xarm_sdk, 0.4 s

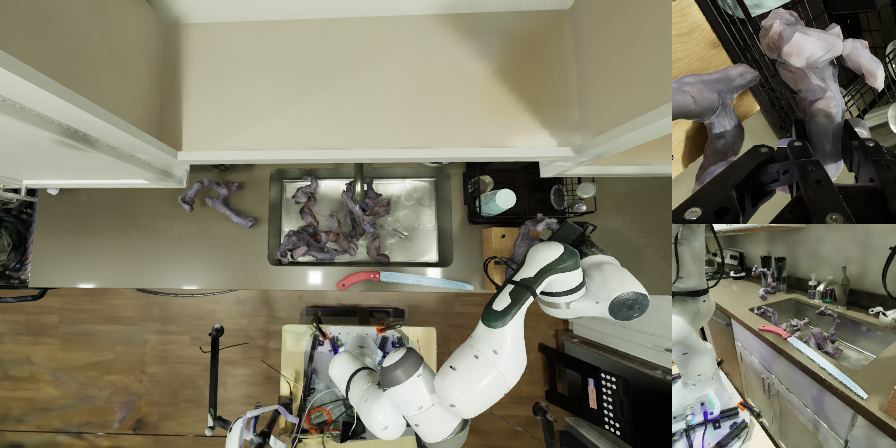R 515 -552 253, 50 -21 -84, 75 -38 54, 27. Camera 420 54 1150, 9 6 -99, 5 -100 -6
arm.set_servo_cartesian([515.0, -552.4, 252.8, 147.2, -2.1, 64.5])
arm.set_gripper_position(262)

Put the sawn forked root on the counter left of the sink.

arm.set_servo_cartesian([515.4, -547.0, 316.9, 147.9, -2.7, 64.2])
arm.set_gripper_position(0)
